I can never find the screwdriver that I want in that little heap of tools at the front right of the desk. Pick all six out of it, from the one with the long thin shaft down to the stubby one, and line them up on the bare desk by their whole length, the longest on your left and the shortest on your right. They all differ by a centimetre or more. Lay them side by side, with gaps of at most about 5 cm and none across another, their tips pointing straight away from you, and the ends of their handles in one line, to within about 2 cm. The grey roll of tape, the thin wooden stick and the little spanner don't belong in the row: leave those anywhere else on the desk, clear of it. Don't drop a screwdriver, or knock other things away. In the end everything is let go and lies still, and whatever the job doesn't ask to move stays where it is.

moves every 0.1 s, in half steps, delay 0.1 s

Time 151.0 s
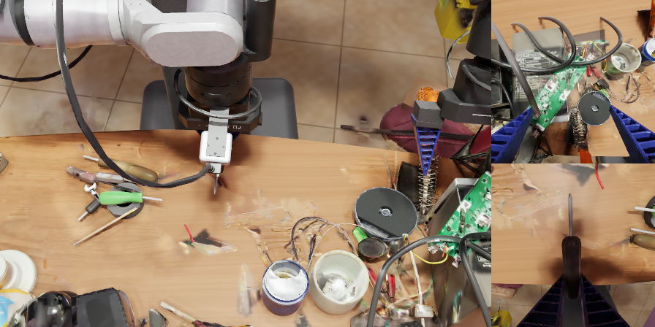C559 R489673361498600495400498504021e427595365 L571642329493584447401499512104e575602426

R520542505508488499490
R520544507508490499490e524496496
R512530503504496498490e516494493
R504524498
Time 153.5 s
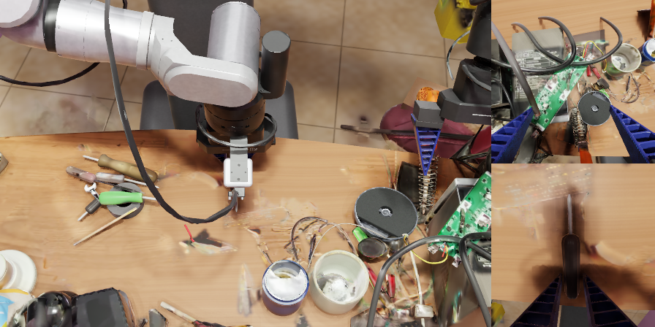C559 R494688363499600500400499496030e433595365 L571642329493584447401499512104e575602426

R492438497500490498500
R480430497498480496500
R458448493496472496500
R442472494498468496500
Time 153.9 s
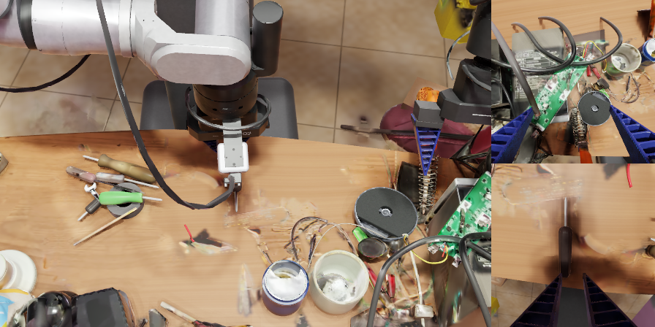C559 R490677362500600499401500487030e427591362 L571642329493584447401499512104e575602426

R446488497498476498500
R446494499498478498500
R438498498498472496500
R442500496498476498500
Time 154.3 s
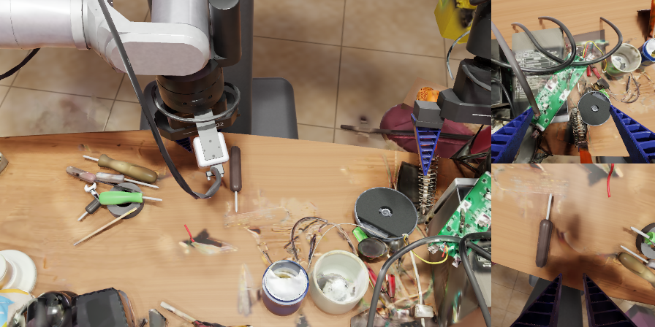C559 R476674360503600498406502465030e414587360 L571642329493584447401499512104e575602426

R444500498498476498500
R438500498496472498500
R442500496496478498500
R446500501498476498500
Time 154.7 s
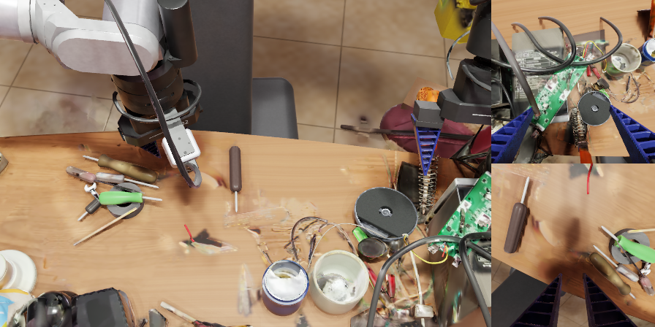C559 R466674360505600496413502451030e403582360 L571642329493584447401499512104e575602426

R434502496496472498500
R442502496496476500500
R442500500498476498500
R438500498496472498500
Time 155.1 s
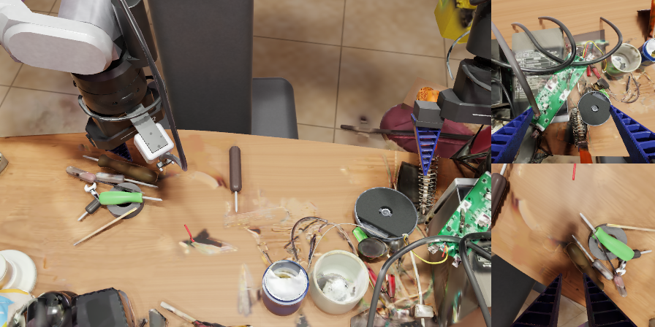C559 R454674359507600495423503436030e392576363 L571642329493584447401499512104e575602426

R438500496496480500500e452474525
R446500501498478498500e456474527
R444500496496476498500
R444502496496478500500
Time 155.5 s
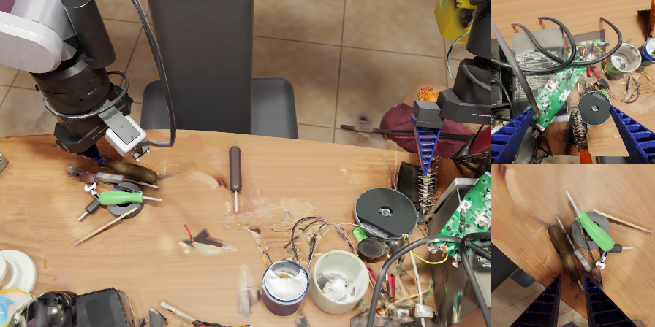C559 R442674358510599494436502423030e383570367 L571642329493584447401499512104e575602426

R470502502498488500500
R474500498498490500500
R474500500498488498500
R470500500498490500500
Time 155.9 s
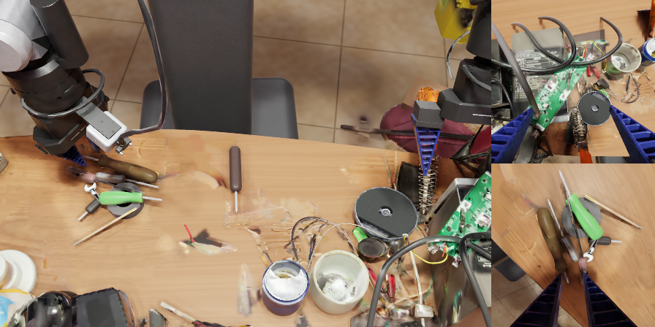C559 R435674357511599493445500417030e378565370 L571642329493584447401499512104e575602426

R478500501500490500500
R484500499500492500500
R484500497498496500500
R486500499498496500500
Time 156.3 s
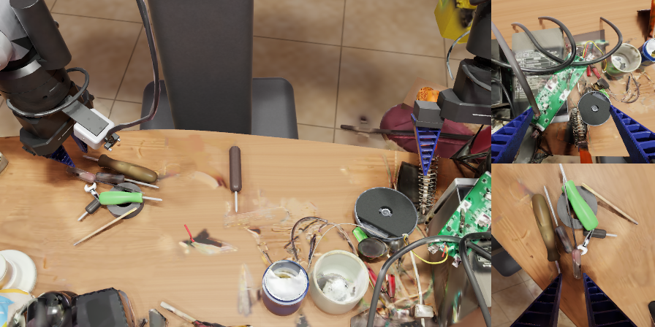C559 R430674357512599493450500413030e376562372 L571642329493584447401499512104e575602426

R486502501500494500500
R490502501500494500500
R488500499
R492500499
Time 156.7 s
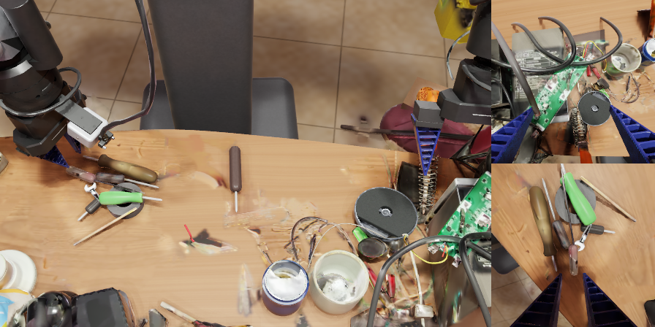C559 R428675357512599493453499412030e374561373 L571642329493584447401499512104e575602426

hold
hold
hold
R506522496502494502500
R512546493502490504500
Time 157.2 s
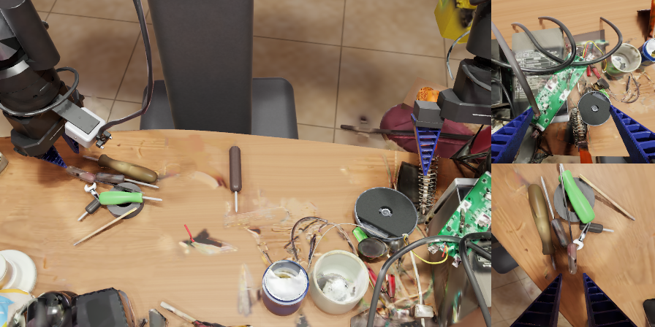C559 R427675357512599493454499411030e375561373 L571642329493584447401499512104e575602426

R512548493502494502500
R504540496
R502530500
R504526500
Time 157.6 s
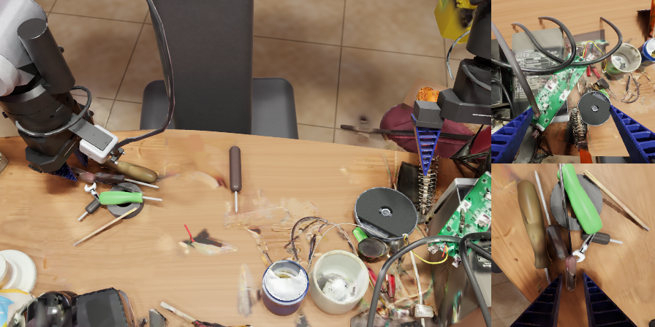C559 R429684355511599494457499410030e379567371 L571642329493584447401499512104e575602426

R502518498
R502514500
R502508502500500500470
R502504502500500500470
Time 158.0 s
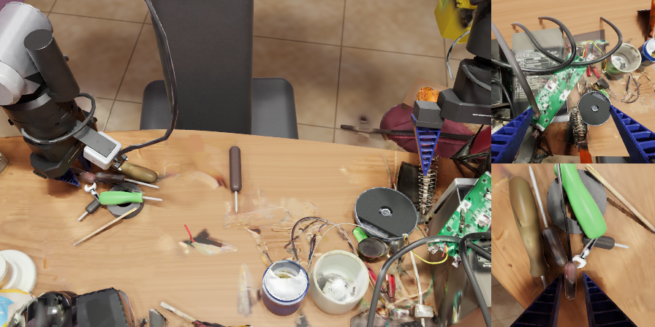C559 R430687355510599494457499410024e380570370 L571642329493584447401499512104e575602426

R500502500500500500483
R500502500500500500485
R500500500500500500485
R500500500500500500485
R500490500
R500480500
